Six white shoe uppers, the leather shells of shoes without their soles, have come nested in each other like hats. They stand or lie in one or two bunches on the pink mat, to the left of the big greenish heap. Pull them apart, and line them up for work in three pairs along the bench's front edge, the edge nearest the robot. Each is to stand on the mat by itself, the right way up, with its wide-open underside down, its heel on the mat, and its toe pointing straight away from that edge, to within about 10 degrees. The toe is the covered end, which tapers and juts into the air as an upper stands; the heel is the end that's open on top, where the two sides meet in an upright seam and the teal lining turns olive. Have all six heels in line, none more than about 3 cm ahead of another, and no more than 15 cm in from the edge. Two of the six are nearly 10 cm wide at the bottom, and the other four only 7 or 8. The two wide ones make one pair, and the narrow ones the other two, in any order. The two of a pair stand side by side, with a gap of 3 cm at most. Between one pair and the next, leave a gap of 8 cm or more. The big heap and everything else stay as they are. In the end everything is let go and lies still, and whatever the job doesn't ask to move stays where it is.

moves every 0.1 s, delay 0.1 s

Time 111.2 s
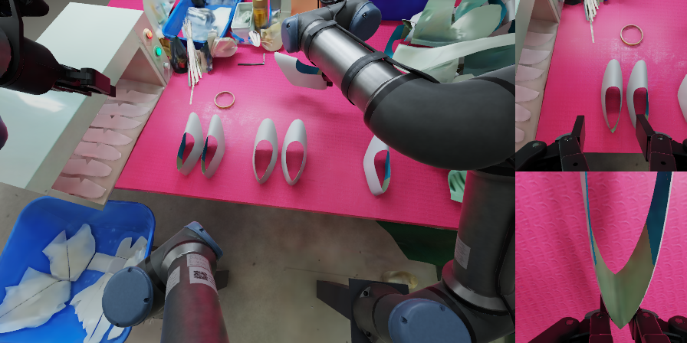C567 R557665400516598490548501588017 L414587331506588546599499489048

R504502441500521500490
R505502435501523500490
R506502428501526500490
R506502429501525500490
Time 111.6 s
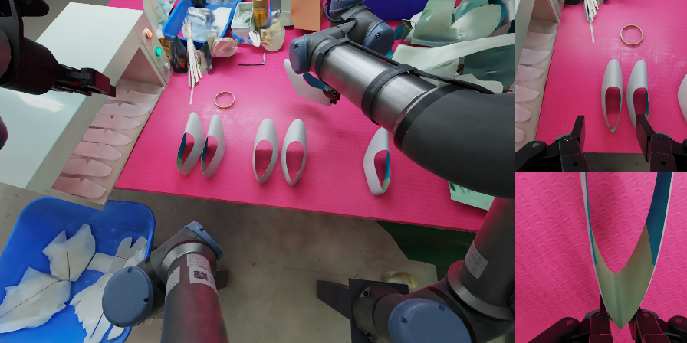C567 R559666377513598487570501571017 L414587331506588546599499489048

R506503429500526500490
R505503430500525500490
R506503429500526500490
R506502428500525500490
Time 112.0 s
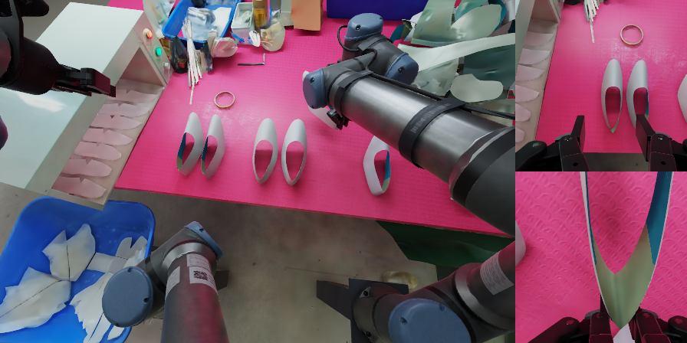C567 R561667354508598483588501548017 L414587331506588546599499489048

R506502428500526499490
R505503428500525499490
R505503429500526500490
R506503430500525500490
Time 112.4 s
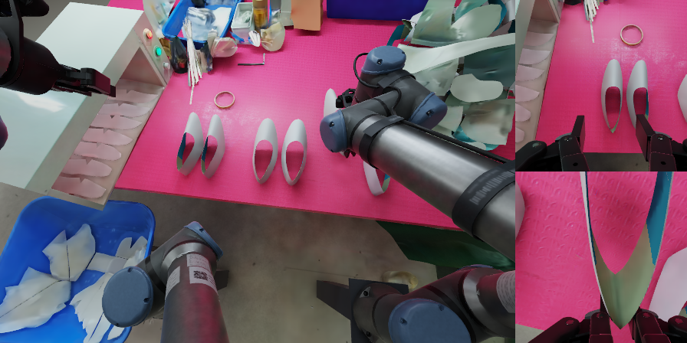C567 R563668328504598481599500517017 L414587331506588546599499489048

R506506436500524500490
R505510441501521500490
R503520464501513500490
R501526484500505500490
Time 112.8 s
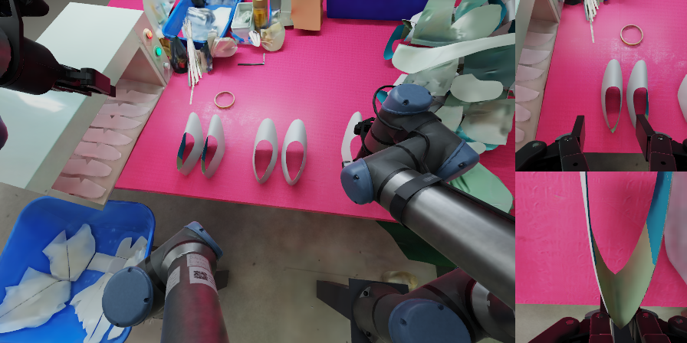C567 R565671303497598482599500486017 L414587331506588546599499489048

R500526499
R500520499
R500515499
R500514499
